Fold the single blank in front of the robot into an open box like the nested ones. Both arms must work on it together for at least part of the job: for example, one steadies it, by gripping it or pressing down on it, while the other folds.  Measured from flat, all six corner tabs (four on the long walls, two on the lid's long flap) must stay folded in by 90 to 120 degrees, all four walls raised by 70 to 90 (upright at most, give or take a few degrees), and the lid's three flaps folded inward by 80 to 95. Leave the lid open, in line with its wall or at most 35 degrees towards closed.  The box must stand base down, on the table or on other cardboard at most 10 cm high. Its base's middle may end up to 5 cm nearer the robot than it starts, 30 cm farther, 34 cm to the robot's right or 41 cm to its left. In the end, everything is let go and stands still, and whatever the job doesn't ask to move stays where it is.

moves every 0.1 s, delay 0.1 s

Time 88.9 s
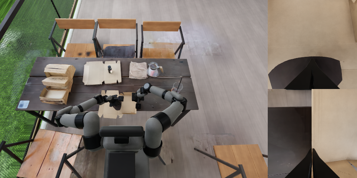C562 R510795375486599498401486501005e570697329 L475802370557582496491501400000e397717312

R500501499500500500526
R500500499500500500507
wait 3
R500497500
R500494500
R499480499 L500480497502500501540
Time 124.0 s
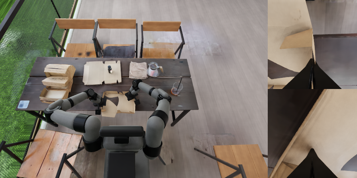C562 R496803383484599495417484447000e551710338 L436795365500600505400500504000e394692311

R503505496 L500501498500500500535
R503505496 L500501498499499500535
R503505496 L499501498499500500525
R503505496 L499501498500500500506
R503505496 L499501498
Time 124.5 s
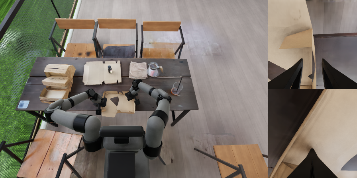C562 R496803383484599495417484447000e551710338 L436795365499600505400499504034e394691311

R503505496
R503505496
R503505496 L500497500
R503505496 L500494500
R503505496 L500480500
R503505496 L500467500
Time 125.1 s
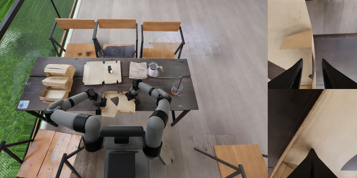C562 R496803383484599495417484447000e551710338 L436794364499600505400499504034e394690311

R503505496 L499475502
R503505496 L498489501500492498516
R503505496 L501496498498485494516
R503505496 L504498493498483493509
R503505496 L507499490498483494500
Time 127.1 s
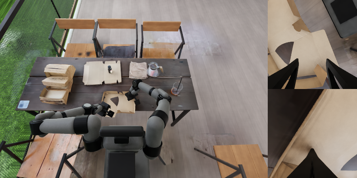C562 R496803383484599495417484447000e551710338 L454783348536592516457531415049e388681292

R503505496 L511501487498483493500
R503505496 L508510491497483493500
R503505496 L505517494497484493500
R503505496 L501516497498489495500
R503505496 L502513499499493497500e503507509
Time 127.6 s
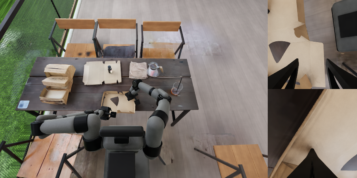C562 R496803383484599495417484447000e551710338 L457787343541588523487531406049e387684291

R503505496 L501511502500494497500e503505510
R503505496 L501508503500495498500
R503505496 L501506504500496498500
R503505496 L502506501500497498500
R503505496 L501506502500497498500
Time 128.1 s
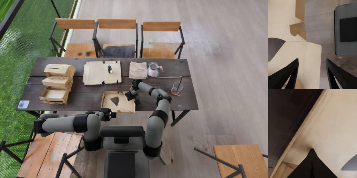C562 R496803383484599495417484447000e551710338 L457792342542587526497530405049e388688294

R503505496 L501505502500497498500
R503505496 L501505503500496499500
R503505496 L501505502500496499500
R503505496 L501503502
R503505496 L500501503
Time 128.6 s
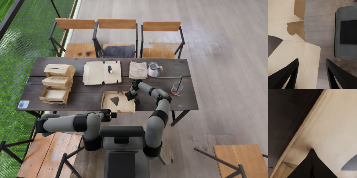C562 R496803383484599495417484447000e551710338 L458795342543586528503530405049e388690295

R503505496 L500500504
R503505496 L500499503
R503505496 L499500503
R503505496 L499500503
R503505496 L500500502
R503505496
R503505496
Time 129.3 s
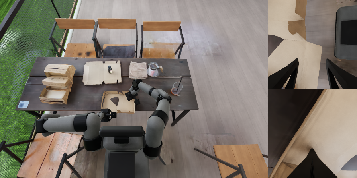C562 R496803383484599495417484447000e551710338 L458795343543586529503530405049e388691296

R503505496
R503505496
R503506496 L500506503
R503506496 L500512505500502500500
R503506496 L500512504
R503506496 L501508503
R503506496 L503504505
R503506496 L501503507
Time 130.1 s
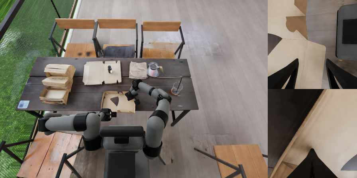C562 R496803383484599495417484447000e551710338 L457799345542586529503531405049e388694298

R503506496 L502497506
R503506496 L502493504
R503506496 L502490506
R503506496 L503487507
R503506496 L502487511
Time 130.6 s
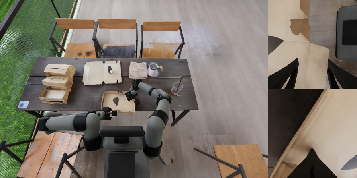C562 R496803383484599495417484447000e551710338 L458798347543586527502529404049e388694299

R503506496 L501488512
R503506496 L500492511
R503506496 L501493510
R503506496 L502498503494502496477
R503506496 L502503496488504493477
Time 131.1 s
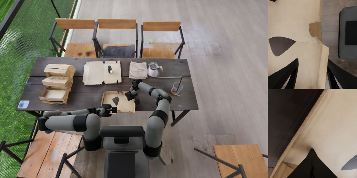C562 R496803383484599495417484447000e551710338 L459794352544586526502528404044e388692299

R504506496 L501505494487505493475
R504506496 L501504494489505494489
R503506496 L503503494490504494495
R503506496 L502504494491504494500
R503506496 L502504493491504494500
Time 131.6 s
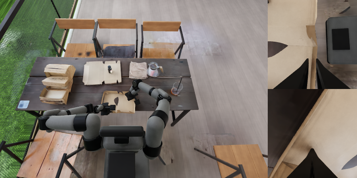C562 R496803383484599495417484447000e551710338 L459795351555583507498510401013e389693300

R503506496 L501505493490504495500
R503506496 L501503495493503496500
R504506496 L501501497497501498500
R504506496 L501500497
R503506496 L501500498
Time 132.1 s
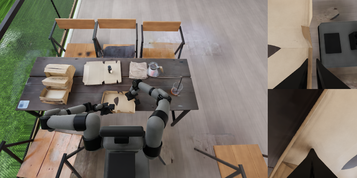C562 R496803383484599495417484447000e551710338 L460796349560580497495500400013e389695302

R503506496 L501500498
R503506496 L501500498
R504506496 L500500498500501500486
R504506496 L500500499500501500486
R503506496
R503506496
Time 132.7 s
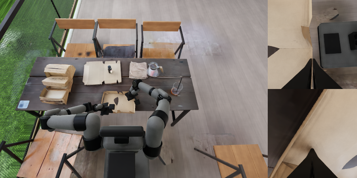C562 R496803383484599495417484447000e551710338 L460796349560580497494500400002e389695302

R503506496
R503506496
R504506496
R504506496
R503506496
R503506496
R504506496
R504506496
R503506496
R503506496
R503506496 L496499505500504501498
R504506496 L491499511500508503498
R504506496 L494496508501507509498
R504506496 L500493503502503513498
R505506496 L505489500503501516498
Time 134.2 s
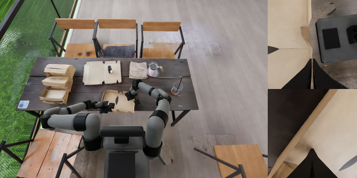C562 R496803383484599495417484447000e551710338 L458795351553584492487499401002e390694304

R505506496 L506488500503501517498
R505506496 L508488500503501517498
R505506496 L509489500503501517498
R505506496 L510489500503501517498
R505506496 L511489500503501517498
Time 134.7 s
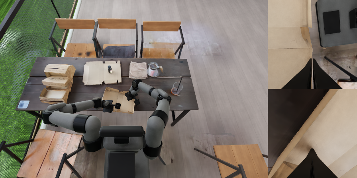C562 R496803383484599495417484447000e551710338 L460790351525597495486498401002e394690309

R505506496 L512489499503501517498
R505506496 L513490499503502517498
R505506496 L514491499502502517498
R505506496 L515492499502502517498
R505506496 L516493498502502517498
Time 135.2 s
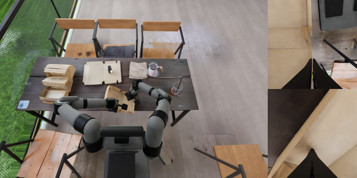C562 R496803383484599495417484447000e551710338 L465786351494600498486497401002e405692323

R505506496 L516494498503503517498
R505506496 L518494498503503517498
R505506496 L519494498502502517498
R505506496 L521495498502502516498
R505506496 L520496498502503514498
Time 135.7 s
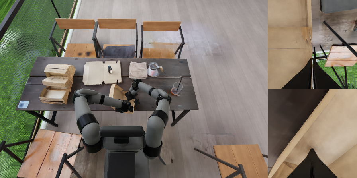C562 R496803383484599495417484447000e551710338 L470783350463593501487496401002e428692337

R505506496 L517497499502504510498
R505506496 L514498501503503508498
R505506496 L511500501503502508498
R505506496 L511499501502503507498
R505506496 L511499501502503505498
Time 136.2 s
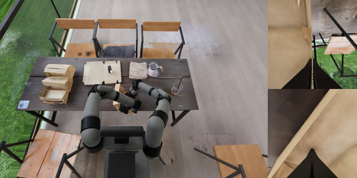C562 R496803383484599495417484447000e551710338 L475782350446584503487495401002e451686340

R505506496 L509500501502502504498
R505506496 L506500502502501503498
R505505496 L506501501502502507498
R505506496 L506502501502502512498e544497490
R505506496 L507501501501502508498
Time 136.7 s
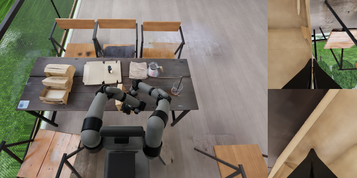C562 R496803383484599495417484447000e551710338 L477782350436577505487495401002e462685339

R505506496 L508500501
R505506496 L504501501
R505506496 L501501501
R505506496
R505506496 L502501501
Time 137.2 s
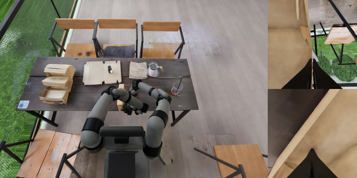C562 R496803383484599495417484447000e551709338 L478782350433574506486495401002e470684337

R505506496 L502500502
R505506496 L501500501
R505505496 L501501501
R505506496 L501501501
R505506496
R505494499
R506482502 L502500502
R506470510 L501500501501501500514
R504463518 L500500500501501500510
R501464519 L500500500500500500508e511490494
R508466515500502502540 L500499500500500500518e515486492
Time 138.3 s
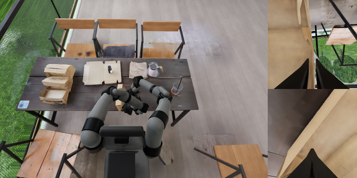C562 R499794386487599494416486448000e552705339 L479783349434575506485494401012e470684337

R515468510500504503540 L499496505502501501518
R518474508501505502540 L500499502501500501511
R522473509501505502540 L500500499
R520470509502505503528e513475494 L502498499e515487491
R515471508502504502514e509476495 L501498499e516485489
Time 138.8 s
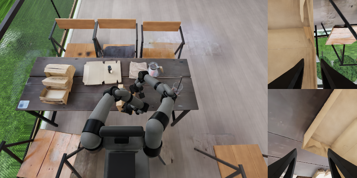C562 R507783391482598496413482455061e556697338 L479783349433574506485494401029e473681336

R518470511502505502500 L508490503502500497500
R509481506501503502500e506489496 L507492502502500497500e499491498
R511479505501504502500 L511489499501500496500
R510478505501503502500 L508490499500500496500
R508483505e504490497 L506493500500500497540e496494500
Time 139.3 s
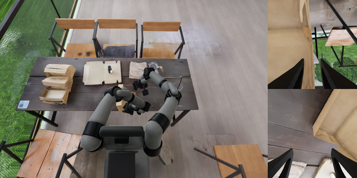C562 R514773395479598499410480462068e560690335 L483779349436577507484496401029e475677334

R513478505501503502500 L510486501501499492540
R521468509501506503500 L519476499502498485526
R518473508501505502500 L521473498502498483507
R506485504 L515477501502498486500
R497495499 L512482499501498489500
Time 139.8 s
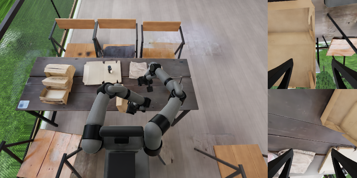C562 R523763399478597504407480468068e564684333 L492769349453588509484501401069e466669334

R495496497 L508490498501499493500
R495497497 L506492498500499495500
R496497498 L508492497500499494500
R498498499 L510491498500499493500
R497498499 L507494497500499495500
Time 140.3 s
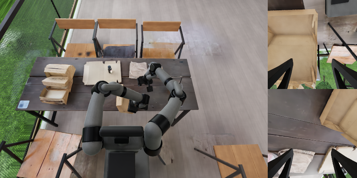C562 R522763399477597503408479468068e564684333 L496763349463593510485505401069e460664334

R499499499 L506495497500499496500
R499499500 L506496496500499496500e502488493
L505496497500499496500e502489493
L504496498
L503497497500499497500
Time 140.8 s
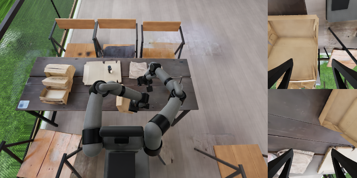C562 R522763398476597503408479468068e564684333 L499760349469594511486507401069e459661332

Re497495500 L504498496499499497500
Re497495500 L504499497
R500499502 L503500498
R500499503 L502500497
L502500497
